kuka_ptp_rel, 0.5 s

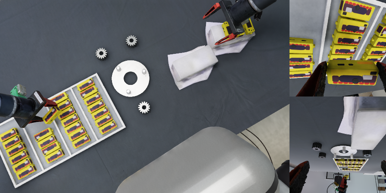R joints 26 102 -73 25 -51 115, 394 -364 156, 16 60 -78, -98 19 -5, 85. L joints -30 143 -95 -12 76 -53, 460 213 111, -20 -30 -93, 18 -95 27, 60. Camera 217 8 919, 15 -10 -98, -55 -84 0

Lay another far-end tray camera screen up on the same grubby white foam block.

R: PTP_REL {A1 -1.00, A2 3.64, A3 -0.23, A4 23.89, A5 7.65, A6 -21.72}
R: GRIP(86.7)
L: PTP_REL {A1 -2.31, A2 1.81, A3 -1.84, A4 -18.20, A5 -6.43, A6 -6.51}
L: GRIP(47.0)
